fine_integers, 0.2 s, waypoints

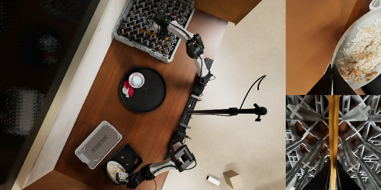R 416 -441 80, 6 1 -100, -3 -100 -1, 10. L 267 624 189, 48 72 -50, 41 -69 -59, 3. Camera 317 151 1511, 4 -9 -100, -92 -39 0
41578,-44057,7999,-31262,499,-902,1022,26666,62413,18888,-21990,-2497,-8244,254

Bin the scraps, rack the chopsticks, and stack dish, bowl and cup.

41627,-43812,7881,-31293,568,-777,476,26119,59994,20363,-19822,-1767,-8590,0
